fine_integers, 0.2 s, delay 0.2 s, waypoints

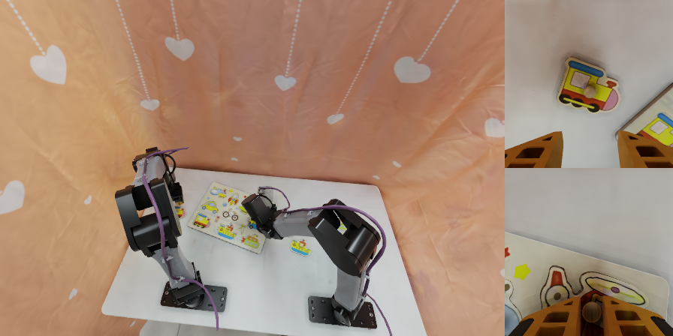R 337 34 23, 75 3 -66, 4 -100 0, 10. L 281 373 76, 0 -1 -100, 38 -92 1, 33. Camera -109 62 811, 63 3 -78, 9 -100 3
33718,3395,2319,-28403,-596,-12933,1050,28084,37288,7583,30741,6099,53,3308

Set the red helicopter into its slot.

33678,3351,2075,-28414,-594,-12962,2590,28354,36508,7583,30739,6151,88,3365
